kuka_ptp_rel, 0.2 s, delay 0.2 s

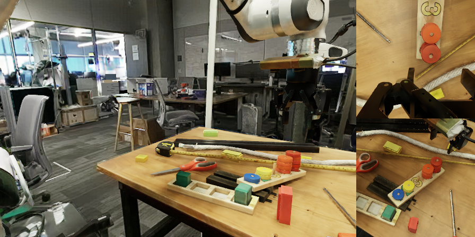R joints -3 34 -3 -86 1 116 3, 686 -69 142, -8 -2 -100, 15 99 -3, 63. Camera 63 -305 298, 63 74 -22, 76 -65 -3

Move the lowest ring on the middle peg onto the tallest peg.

PTP_REL {A1 -0.05, A2 0.03, A3 0.02, A4 0.06, A5 -0.01, A6 -0.12, A7 -0.05}
GRIP(62.0)
